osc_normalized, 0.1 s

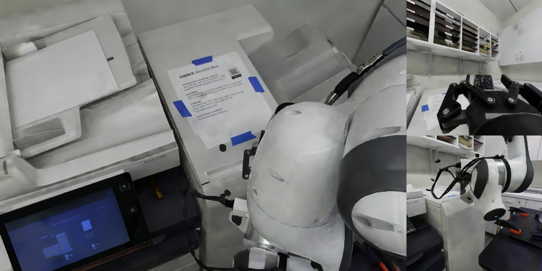R 433 22 155, 72 -57 38, -62 -78 0, 88. Camera 146 343 785, 48 -23 -85, -43 -90 0

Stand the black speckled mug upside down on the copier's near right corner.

[-0.002, 0.003, -0.002, -0.002, 0.003, 0.003, -1.00]
